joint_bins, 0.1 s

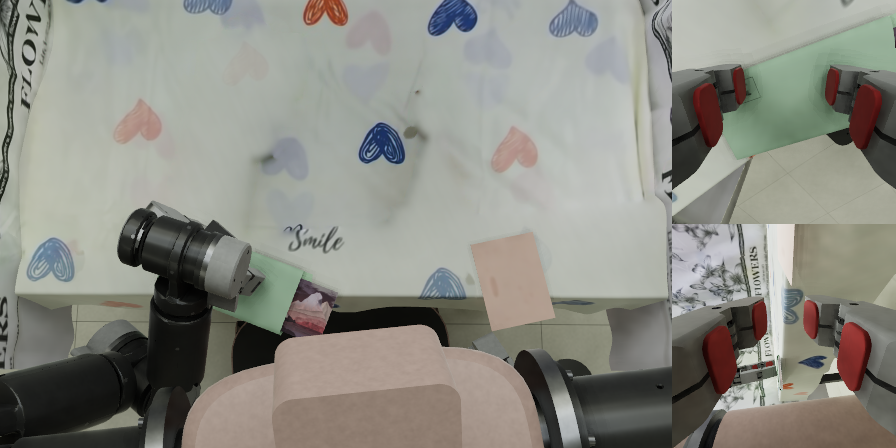R joints -148 106 -61 50 130 -100 94, 97 -215 10, 93 35 -13, -13 -3 -99, 44. L joints -101 -122 -56 111 -156 130 22, 270 165 22, 9 -9 -99, -75 -66 -1, 90. Camera 81 16 1173, 19 -2 -98, -11 -99 0

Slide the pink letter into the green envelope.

127 129 129 128 130 128 128 110 128 128 128 128 128 128 128 215
